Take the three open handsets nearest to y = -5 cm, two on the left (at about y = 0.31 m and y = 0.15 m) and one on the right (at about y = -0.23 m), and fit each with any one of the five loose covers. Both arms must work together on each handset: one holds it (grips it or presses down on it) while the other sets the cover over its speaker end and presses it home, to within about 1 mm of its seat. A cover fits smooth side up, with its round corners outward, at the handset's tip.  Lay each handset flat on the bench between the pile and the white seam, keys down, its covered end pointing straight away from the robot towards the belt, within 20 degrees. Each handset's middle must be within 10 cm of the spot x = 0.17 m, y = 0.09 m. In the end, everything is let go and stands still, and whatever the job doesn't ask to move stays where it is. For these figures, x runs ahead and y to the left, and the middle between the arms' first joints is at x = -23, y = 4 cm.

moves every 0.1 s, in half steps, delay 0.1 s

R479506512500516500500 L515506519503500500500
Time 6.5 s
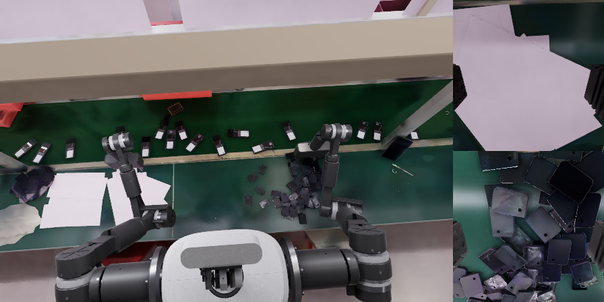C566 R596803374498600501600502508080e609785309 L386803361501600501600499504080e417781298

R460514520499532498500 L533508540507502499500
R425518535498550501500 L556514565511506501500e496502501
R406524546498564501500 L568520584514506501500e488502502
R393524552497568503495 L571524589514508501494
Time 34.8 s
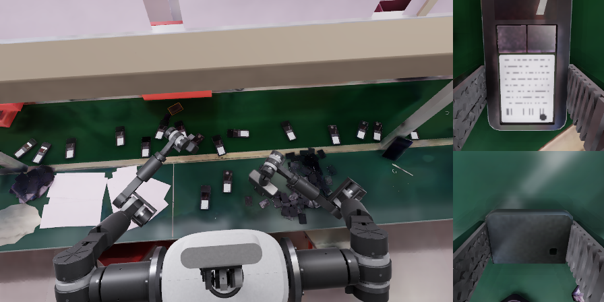C566 R541829341499600501574501433047e618780311 L451828402516596522580500440049e396772313

R500450500 L503444495500498500490
R474442532500486500490 L533450458502482499490
R451442561501470502490 L562470415502468499490
R432462584501462502490 L582494386499466498490
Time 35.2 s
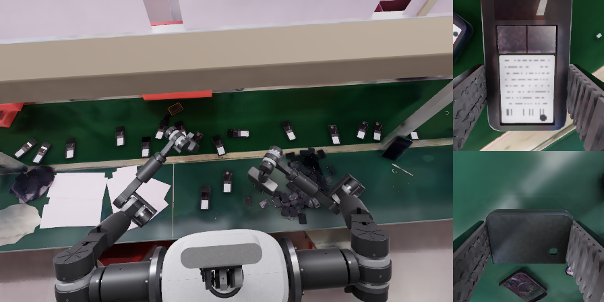C566 R539821345500600500579500439047e614776317 L453819397513596524586501449049e398773311

R424486596501456502490 L585502383499464498490
R421494599500454500490 L587504382500464497490
R422494597500456500490 L587504379500464497490
R413494589500460500490 L584516385499464498490e566534435
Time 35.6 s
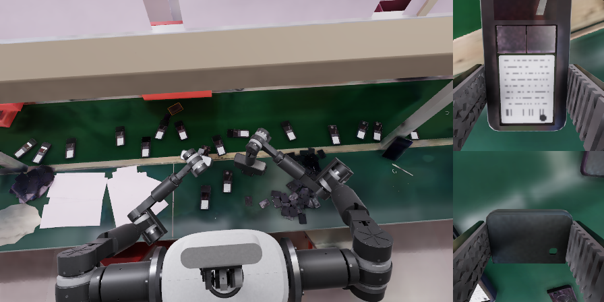C566 R524818364499600500595501468047e599766329 L469819374505596528597502476049e410784298

R405494580500460500490 L582526392497468497490e563528435
R390492549500472500490e379452514 L546542434499482498490
R379492519500484500490e371458497 L521556469
R372494492500490503490 L502538490
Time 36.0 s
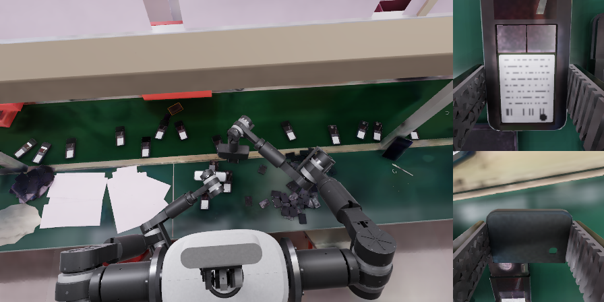C566 R505818378500600500600500492047e579754334 L482825358502596528600499494049e421790286

R377494479 L499512496
R417508480
R452522485
R482518494
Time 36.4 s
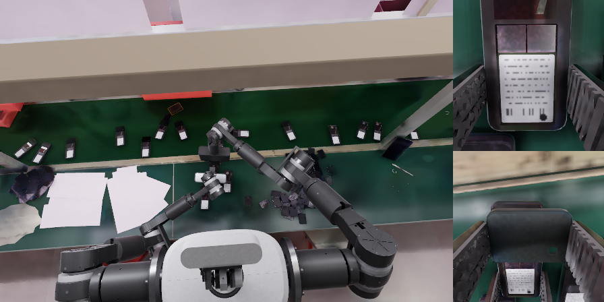C566 R485819375499600500600501495047e560748332 L482828357501596527600500495049e420791285

R493506495
hold
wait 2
R497508500
R494516499
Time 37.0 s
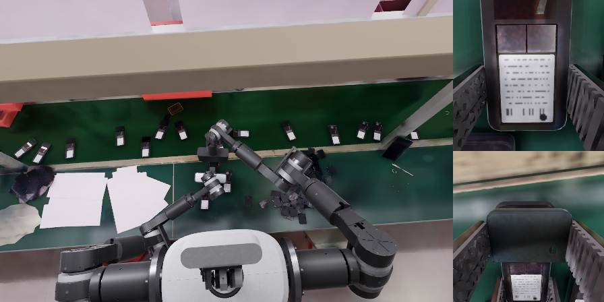C566 R483821375499600500600501495047e557748331 L482828357501596527600500495049e420791285

R496516498
R496514498
R499508498
hold
